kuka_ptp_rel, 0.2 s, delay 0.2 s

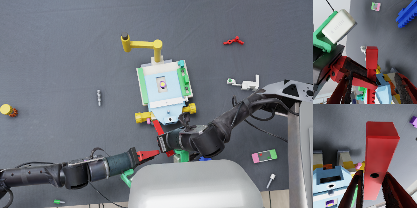R joints 27 159 -37 -37 -82 -74, 290 12 174, 19 44 -88, -29 88 38, 19. L joints -2 121 -31 65 24 56, 238 51 192, 16 -91 -38, -19 35 -92, 51. Camera 169 47 1035, 26 -3 -97, -10 -99 0

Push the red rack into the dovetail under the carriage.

R: GRIP(0.0)
L: PTP_REL {A1 0.00, A2 -0.19, A3 -0.07, A4 -0.20, A5 -0.21, A6 0.25}
L: GRIP(47.9)
